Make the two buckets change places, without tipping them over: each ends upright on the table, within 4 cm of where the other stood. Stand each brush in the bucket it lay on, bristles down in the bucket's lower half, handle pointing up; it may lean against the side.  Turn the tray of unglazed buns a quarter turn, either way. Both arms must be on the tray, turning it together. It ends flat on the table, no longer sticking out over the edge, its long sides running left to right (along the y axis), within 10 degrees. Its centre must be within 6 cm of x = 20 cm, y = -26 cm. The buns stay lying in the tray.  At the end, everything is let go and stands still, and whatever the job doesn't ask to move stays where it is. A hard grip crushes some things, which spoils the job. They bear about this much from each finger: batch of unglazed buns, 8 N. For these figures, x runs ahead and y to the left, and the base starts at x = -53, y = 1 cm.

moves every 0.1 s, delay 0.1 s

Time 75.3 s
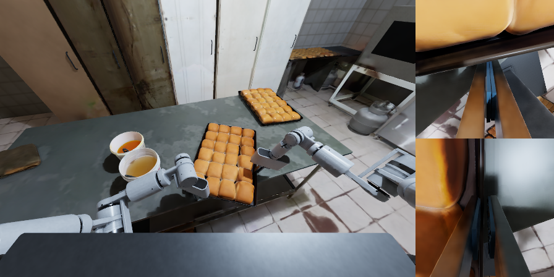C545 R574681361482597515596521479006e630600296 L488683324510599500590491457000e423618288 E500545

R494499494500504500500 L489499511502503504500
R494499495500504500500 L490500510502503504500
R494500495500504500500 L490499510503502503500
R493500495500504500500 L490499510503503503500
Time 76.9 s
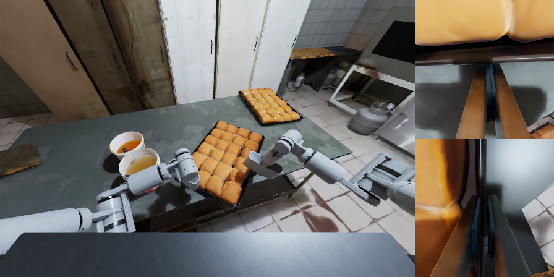C545 R563681353487597519586520454006e625604295 L471684340492599512581514443000e422615293 E500545

R491499496500504500500 L492498513503503502500
R492499496500504500500 L493498512503503502500
R492499497500504501500 L493499512502503502500
R492499497500504501500 L493499513502503502500e502501498
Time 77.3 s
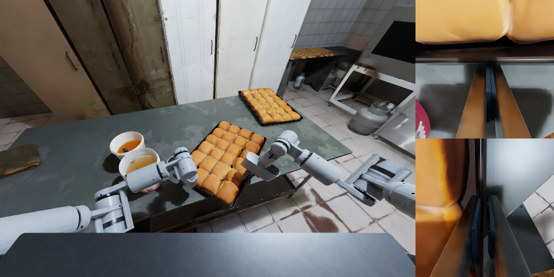C545 R560680351489597520583520448006e623605295 L468683345490598516578518440000e421614294 E500545

R491499497500504500500 L493499513503504502500e502502497
R491500496500504500500 L494499511503503501500
R491500497500504500500 L494499512502503501500
R491499497500505500500 L494499513502503502500
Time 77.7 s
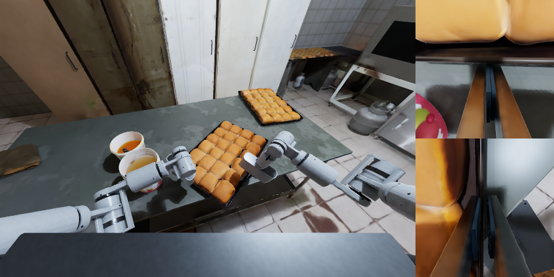C545 R557680350490597521579520443006e620606295 L464683350488597520574522437000e420614294 E500545

R490499497500505500500 L494499514503503502500
R491499497500504500500 L494498513503503501500
R491499497500504500500 L494498512503503501500
R490499497500504500500 L494499513502504501500e500502498
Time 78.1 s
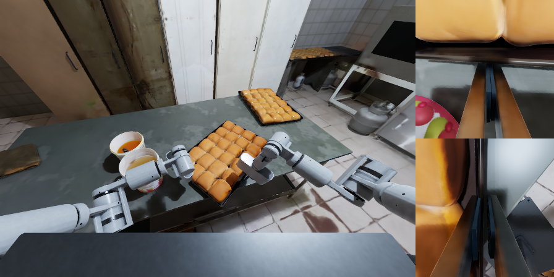C545 R553680349492597521575520437006e616608295 L462683355487596524571526434000e419613296 E500545

R490500498500505500500 L494499514502504501500e500502498
R491500498500504500500 L496499512503503501500
R490499498500504501500 L495499513503503501500
R490499498500505501500 L495499514502503500500
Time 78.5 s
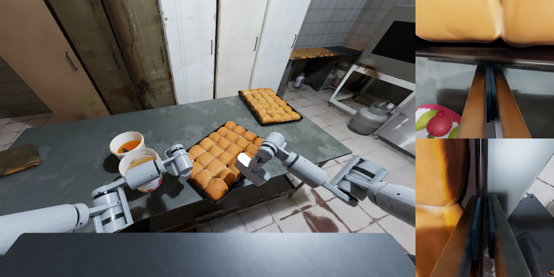C545 R550680348493597522570520432006e612608296 L459683361486595528567530432000e418613296 E500545

R490499498500505500500 L495499514502504500500
R491499498500504500500 L496499513502504501500
R490499498500504500500 L496499513502503500500
R490499499500505500500 L496499514503503500500e499501499
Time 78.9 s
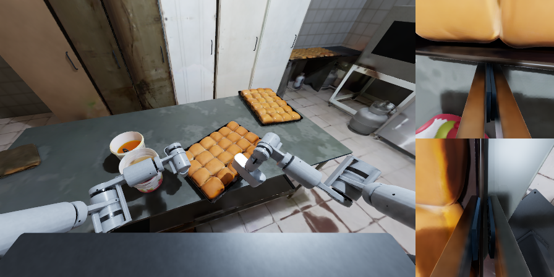C545 R546680347495597523565521427006e608609296 L457683366487594531563532429000e416612297 E500545

R489499499500505500500 L496499514503504500500e499501499
R490500499500504500500 L497498513502504500500
R490499499500504500500 L496499513502503500500
R490499499500505501500 L497499514502504500500
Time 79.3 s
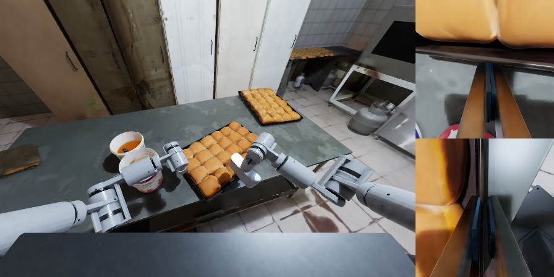C545 R542680347497597523560520423006e603609296 L455683372488593535558535427000e415611297 E500545

R489500499500505501500 L497499514502504500500
R490499500500505500500 L497499513502503500500
R489499499500505500500 L498498514502504500500
R489500499500505500500 L498498515502504499500
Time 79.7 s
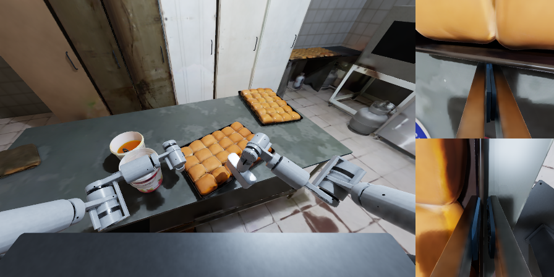C545 R539680347498597524554521419006e598610296 L454683377490592538554537425000e413610299 E500545

R489499500500505500500 L498499514502504499500
R490499500500504501500 L498499513502504499500
R490499500500504501500 L498499514502504499500
R490499500500505500500 L498499514502504499500e501497501
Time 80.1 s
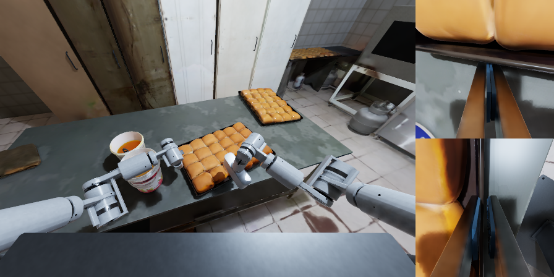C545 R535680347500597524549521415006e593609296 L452683383493591541550539422000e412609300 E500545

R489499500500505500500 L499498515502504499500e501497502
R489499501500505500500 L500499513502503499500
R489500501500505500500 L499498513501503499500
R489499501500505501500 L500498514501504499500
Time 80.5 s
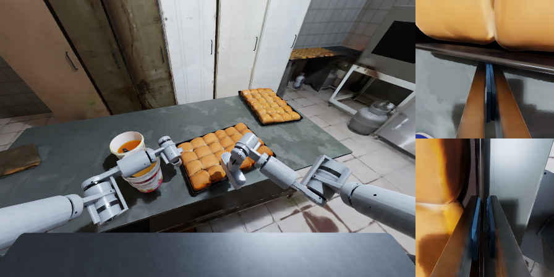C545 R531680347502597524543521412006e588609296 L451683389497590543546540421000e411607301 E500545

R489498502500505501500 L500498515502504499500
R490499502500505500500 L500499514502504499500
R493499500 L500499508
R494499500500503501500 L500499507500502499500
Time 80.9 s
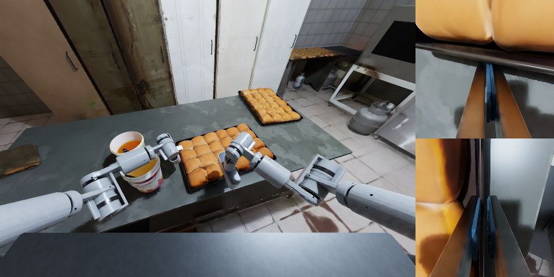C545 R527680348503597523537521409006e582607296 L451683394500589545541541419000e411605303 E500545

R493500501500503500500 L501499509500503498500
R492500502500504500500 L501498510501502498500
R492499502500503501500 L501498509501502499500
R493499501500503501500 L501499508501503499500
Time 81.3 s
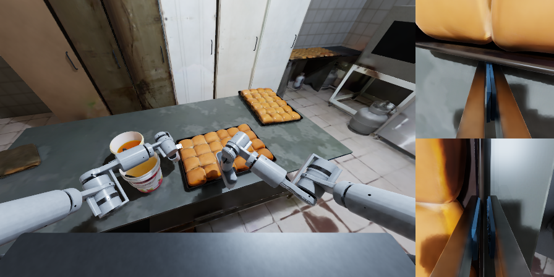C545 R525680348504597523533521408006e579606295 L451683397503589546539541418000e411603305 E500545

R494499501500503500500 L501498508
R495499500 L501499506500501499500
R495500501501502500500 L502499505500502499500
R496500501 L502498505
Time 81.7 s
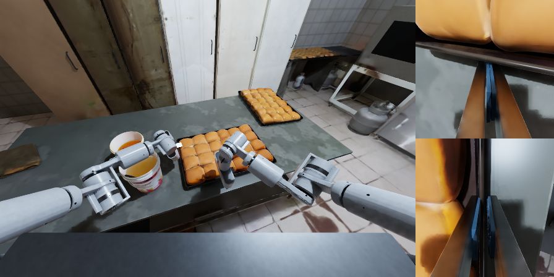C545 R523680349505597523530521407006e576605295 L451683400505589546537541417000e412600306 E500545

R496500501500502501500e498494503 L501498505501501499500
R496500501e498494504 L502499505
R496499501500502501500 L502499504500502499500
R497499501 L502498504
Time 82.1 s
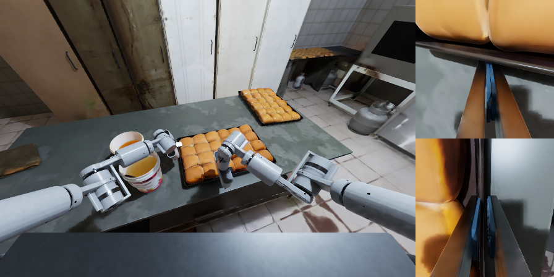C545 R522680349505597523527521406006e575604296 L451683402507588546536541416000e412599307 E500545

R497500501500502500500 L501499504
R497500500 L501499503501501500500
R496499500 L502498503
R497499500 L502499503
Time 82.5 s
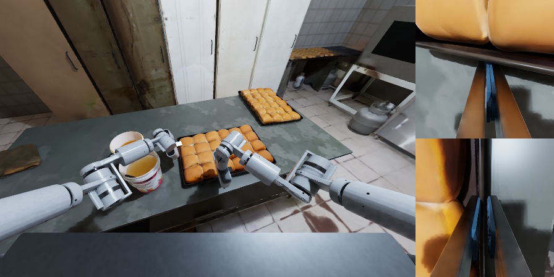C545 R521680350506597524526521406006e574603296 L450683403507588546535541416000e413597307 E500545

R497499500500501500500 L502499503500501499500
R497500500 L502499503e497495503
R497500500500502501500 L501499503
R497500501 L501498503501501499500
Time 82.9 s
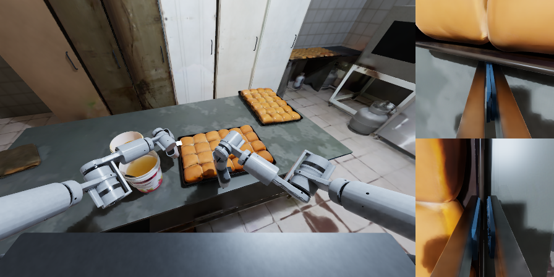C545 R520681350506597524525521406006e572602296 L451683404508588546534541415000e413596308 E500545

R497500501 L501498503
R497499500 L501499502
R497499500500501500500e499494503 L502499502500501499500
R497500500e498493504 L502499503
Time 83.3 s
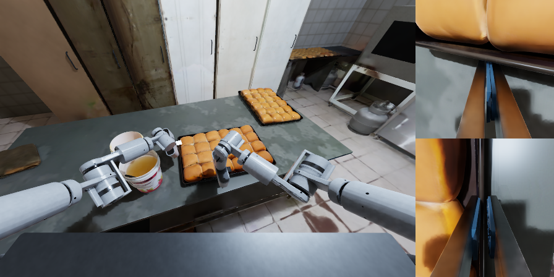C545 R519681350506597523524522405006e572602296 L451682405509588547533541415000e413595309 E500545

R498499501 L501499502
L502499501
L502499500
L502498500
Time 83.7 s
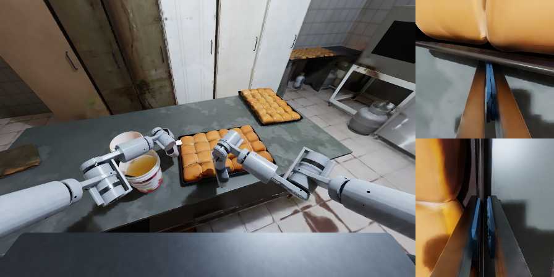C545 R519681350506597523523521405006e572601297 L451683406510588547533541415000e414594309 E500545

hold
hold
hold
R499499500500501500516 L497498500500500500522
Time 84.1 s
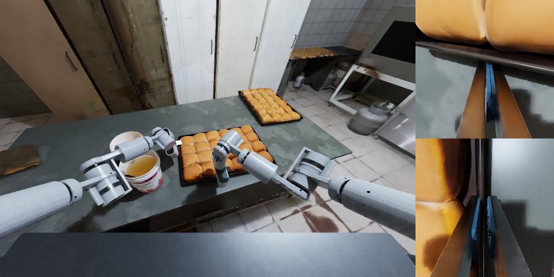C545 R519681350506597523523521405006e571601297 L451682406510588546532541415000e413594309 E500545

R499499499500501500516 L494496499500500500522
R500499499500500500509 L494492498500500500515
R501499500 L494489498
L496492499
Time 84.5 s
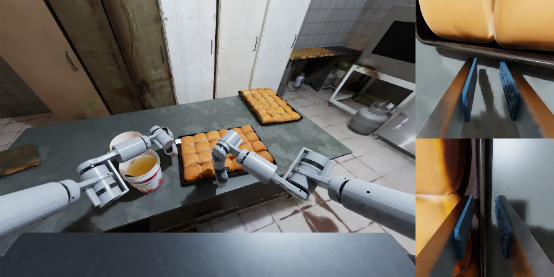C545 R517680350505597523522522405021e571600297 L450679406511588547532542415022e410595309 E500545

R500493499 L497493500
R501487498 L498491499
R501486497 L498489499
R501486497 L497489499
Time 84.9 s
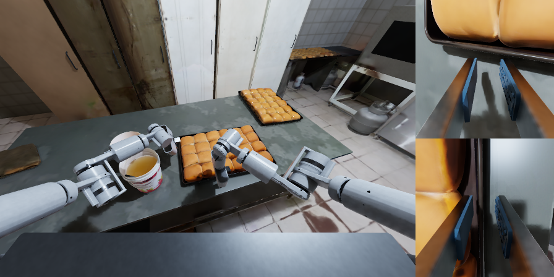C545 R517677349505597523522521405021e572600297 L450676405511588547532541415022e408596309 E500545

R501486497 L497489500
R501491498 L498494500
R501491498 L499493500
R501488498 L499489499
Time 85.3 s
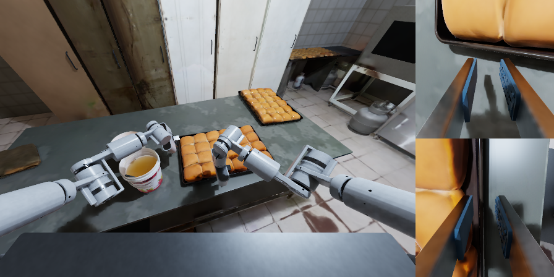C545 R518673348505597523522521405021e573599298 L449672405511588547532541415022e406595309 E500545

R501486498e505492506 L498487500
R501486497e505492507 L498487500
R501485498 L498487500
R501489499 L498491500
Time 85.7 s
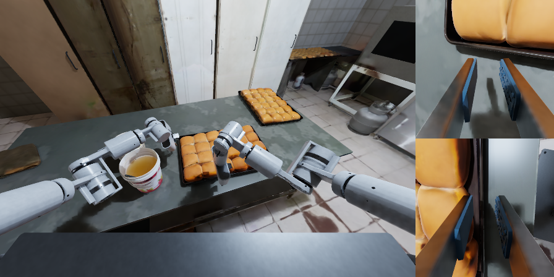C545 R518667347505597523522521405021e574597300 L449667405511588547532541415022e405594310 E500545

R500496499 L499496499
hold
hold
hold
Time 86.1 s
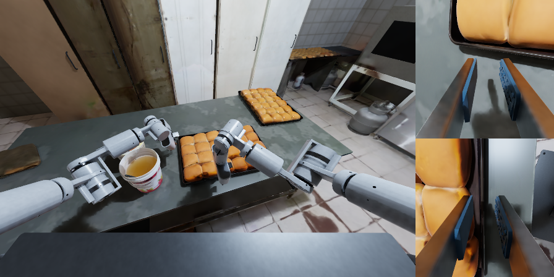C545 R518666346505597523522521405021e574596301 L449665405511588547532542415022e404594310 E500545

hold
hold
hold
hold
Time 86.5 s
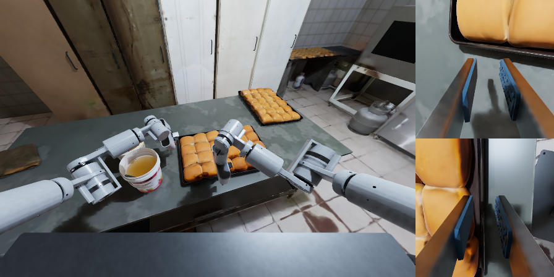C545 R518666346505597523522521405021e574596301 L449665405511588547532541415022e404594310 E500545

hold
hold
hold
hold
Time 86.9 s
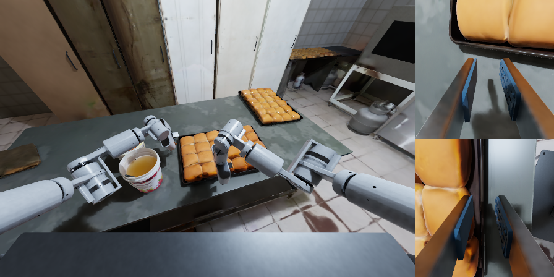C545 R518666346505597523522521405021e574596301 L449665405511588547532541415022e404594310 E500545

hold
hold
hold
hold
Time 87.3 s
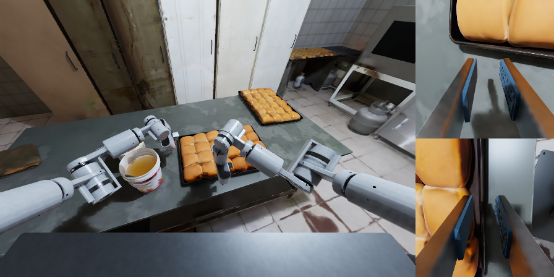C545 R518666346505597523522521405021e574596301 L449665405511588547532541415022e404594310 E500545

done
